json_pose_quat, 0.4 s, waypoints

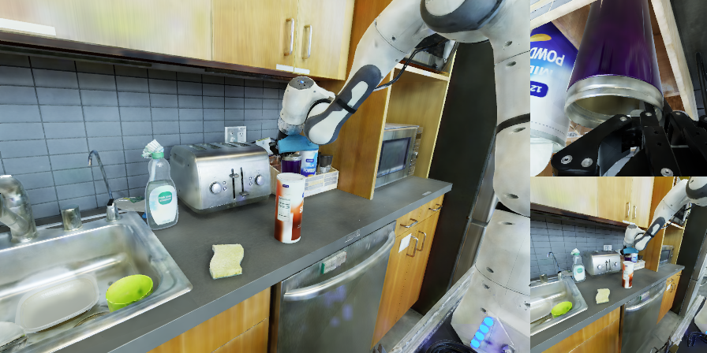R 711 -59 285, 54 -32 -78, 44 90 -7, 10. Camera -28 616 494, 75 -60 -28, -62 -79 4
{"arm": {"position": [0.711, -0.059, 0.285], "rotation": [0.315, 0.201, 0.922, -0.107], "gripper": 0.010}}

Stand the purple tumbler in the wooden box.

{"arm": {"position": [0.722, -0.058, 0.281], "rotation": [0.326, 0.206, 0.917, -0.103], "gripper": 0.026}}
